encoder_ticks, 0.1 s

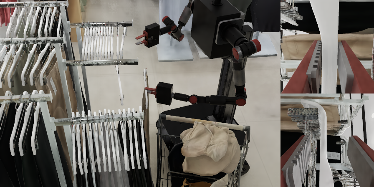R joints 116 -93 -119 -114 -12 50 -72, 530 -78 1189, 95 32 1, -1 -1 100, 33. L joints -77 -84 120 -96 39 -9 53, 545 150 970, 80 -59 0, 0 0 -100, 13. Torso joints 647. Base. Head 0 32. Camera 1112 1709 2384, -24 -72 -66, -95 32 0
3370,988,696,754,1914,2614,1223,33,1167,1089,3416,955,2491,1942,2650,13,647,0,0,2048,2048,2411

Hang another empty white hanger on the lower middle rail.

3335,1064,728,656,1949,2658,1231,33,1167,1089,3416,955,2491,1942,2650,0,647,0,0,2048,2048,2410
